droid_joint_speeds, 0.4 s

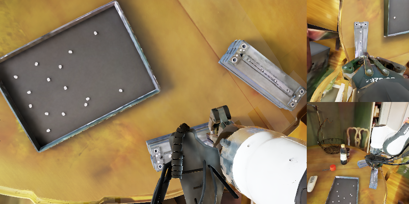R joints -4 14 6 -142 -8 156 82, 464 20 82, -3 -2 -100, 96 27 -3, 5. Camera 583 223 681, -9 -15 -98, 2 -99 15

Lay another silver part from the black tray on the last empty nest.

[-0.01, 0.11, -0.03, 0.00, -0.03, 0.11, -0.01, 1.00]
